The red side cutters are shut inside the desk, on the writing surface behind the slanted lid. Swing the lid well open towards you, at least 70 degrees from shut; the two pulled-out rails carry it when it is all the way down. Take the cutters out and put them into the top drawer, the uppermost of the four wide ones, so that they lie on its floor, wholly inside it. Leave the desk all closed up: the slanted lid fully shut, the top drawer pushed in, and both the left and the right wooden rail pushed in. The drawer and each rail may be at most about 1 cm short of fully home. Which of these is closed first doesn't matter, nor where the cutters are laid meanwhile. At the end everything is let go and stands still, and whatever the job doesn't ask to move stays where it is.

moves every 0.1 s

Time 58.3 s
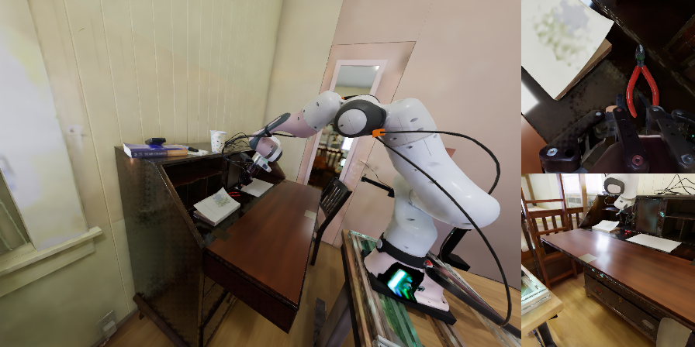C518 R484596446453586482466501594022e577481374

R483531504501504499505
R484526506
R485521507
R486520507
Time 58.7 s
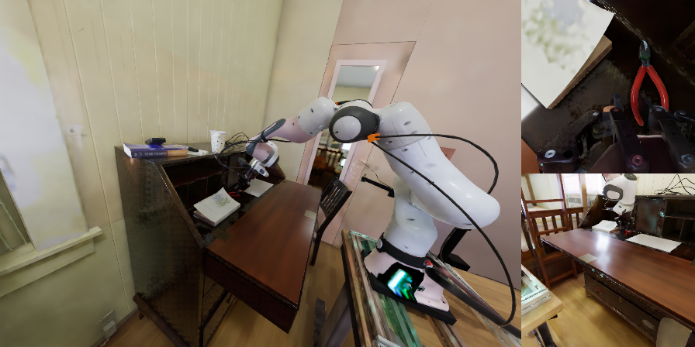C518 R482601445453586483468502595025e575485375

R487517507
R488517507
R489516508
R490516508
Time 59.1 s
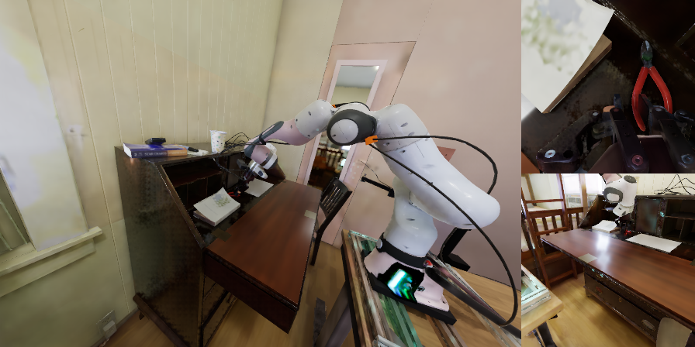C518 R480605445453586483469502595025e573488375

R491517508
R492518508
R492516508
R492513508
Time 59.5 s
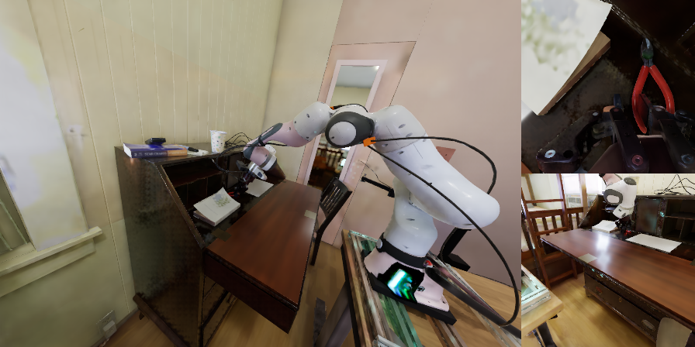C518 R480607445453586483469502595025e572489375

R493512507
R494511507
R494511506
R495511505
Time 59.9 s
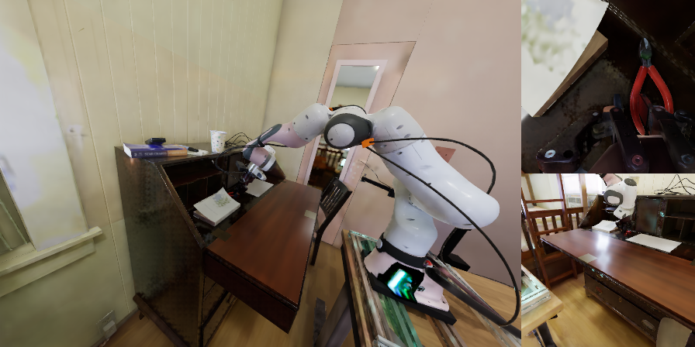C518 R479608446453586484469501595025e572490376

R496508505
R497503504
R500503502
R502503501
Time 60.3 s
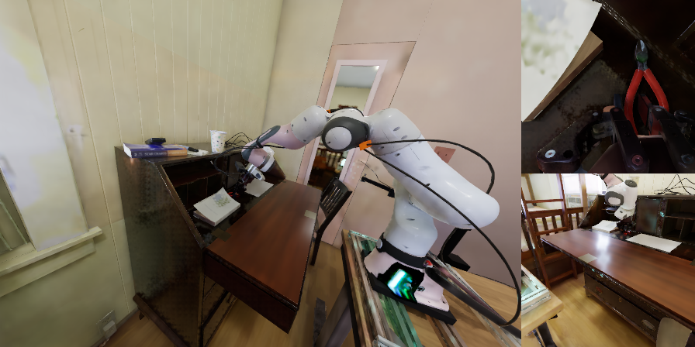C518 R477609447452586484469500595024e571492376

R503503500
R503503500
R503503500
R503503500
R503503499
R503503499
R503503500
R503503500
R504503499
R505504499
